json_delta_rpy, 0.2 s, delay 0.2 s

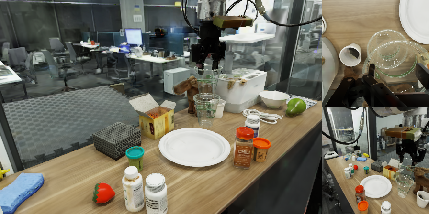R 661 -218 213, 1 0 -100, 24 97 0, 62. Camera 289 432 376, 63 -68 -37, -74 -67 -4

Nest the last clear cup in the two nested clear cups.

{"arm": {"position": {"x": 0.0, "y": -0.2, "z": -0.5}}}
